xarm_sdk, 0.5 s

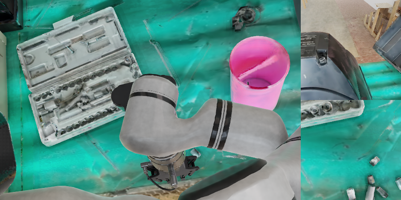R 169 -160 35, -1 -1 -100, 7 -100 1, 18. L 524 219 368, 81 -13 -57, -16 -99 0, 62. Camera -31 -198 850, 40 8 -91, -11 -99 -13
right.set_servo_cartesian([169.1, -160.0, 35.1, 179.6, 0.3, 4.2])
right.set_gripper_position(249)
left.set_servo_cartesian([524.1, 219.4, 368.0, -179.8, -55.1, -9.5])
left.set_gripper_position(850)

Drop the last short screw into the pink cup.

right.set_servo_cartesian([172.2, -157.3, 20.1, 179.7, -0.3, 3.3])
